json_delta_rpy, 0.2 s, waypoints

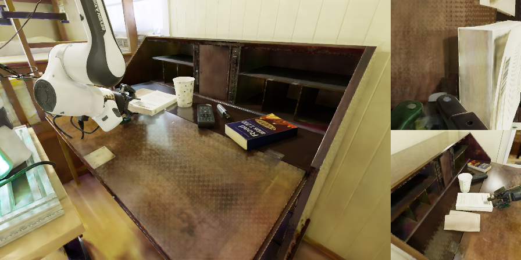R 411 8 15, 81 42 -41, 40 12 91, 52. Camera 88 -655 286, 61 63 -48, 72 -70 0

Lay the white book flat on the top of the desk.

{"arm": {"position": {"x": 4.1, "y": 1.9, "z": -2.1}, "rotation": {"roll": 0.1, "pitch": 0.3, "yaw": 0.1}}}
